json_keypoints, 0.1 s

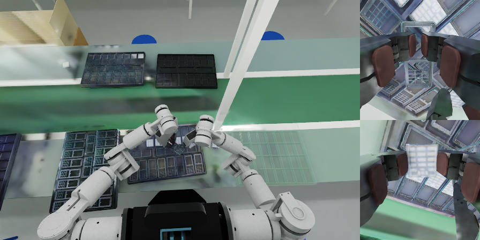R 476 -110 85, 10 10 -99, -49 87 3, 53. L 488 23 54, -4 -6 -100, 75 -66 1, 31. Camera 48 -6 1288, 45 -3 -89, -5 -100 1
{"right": {"points": [464.0, -121.8, 203.5, 494.1, -141.9, 83.5, 458.8, -78.4, 86.0]}, "left": {"points": [493.3, 30.7, 174.0, 507.5, 6.6, 54.6, 469.5, 39.9, 54.1]}}

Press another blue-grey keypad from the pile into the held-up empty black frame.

{"right": {"points": [436.8, -60.5, 202.9, 476.3, -71.1, 84.4, 425.4, -19.5, 85.0]}, "left": {"points": [493.5, 30.8, 174.2, 519.5, -3.8, 55.0, 457.8, 50.5, 54.0]}}
